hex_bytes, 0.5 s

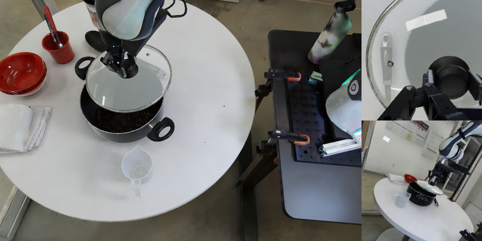R -146 598 469, 3 100 -3, -48 -1 -88, 46. Camera 775, 0 89 45, 100 0 0

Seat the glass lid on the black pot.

83E9728358068137F3ED8
